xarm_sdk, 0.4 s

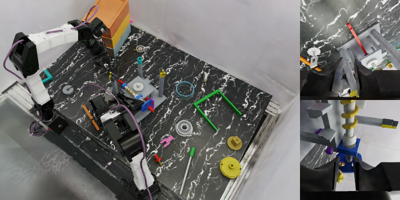R 280 -35 115, 96 -13 -27, 26 -4 96, 30. L 339 208 147, 28 -17 -94, 78 -53 33, 24. Camera -167 -423 1105, 42 31 -85, 60 -80 1
right.set_servo_cartesian([280.4, -34.9, 114.8, 105.4, 0.0, 82.1])
right.set_gripper_position(287)
left.set_servo_cartesian([339.2, 208.3, 147.4, 160.8, -0.7, 56.1])
left.set_gripper_position(224)

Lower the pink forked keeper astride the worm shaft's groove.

right.set_servo_cartesian([264.7, -34.0, 121.7, 105.0, 0.0, 80.8])
right.set_gripper_position(283)
left.set_servo_cartesian([339.3, 208.4, 147.5, 160.6, -0.8, 56.1])
left.set_gripper_position(225)
